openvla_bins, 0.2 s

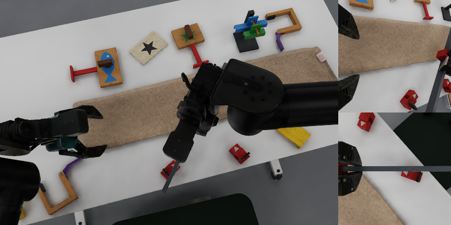R 64 43 794, 0 34 94, -90 -42 15, 10. L -173 51 816, 53 4 85, 17 97 -15, 70. Camera 856, 0 -34 -94

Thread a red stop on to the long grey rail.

130 125 127 129 117 100 0 147 136 126 127 125 156 187
